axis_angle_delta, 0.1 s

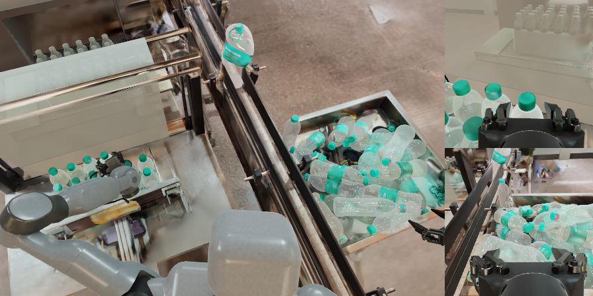R 287 -575 306, 71 39 -59, 47 -88 -3, 89. L 544 513 112, 62 56 -54, 67 -75 0, 59. Camera -127 5 1296, 53 3 -85, 6 -100 0

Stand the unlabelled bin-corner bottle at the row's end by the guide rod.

left position: -0.7 -0.6 1.2; rotation: -0.53 -0.14 0.84 0.1; gripper: 6.0
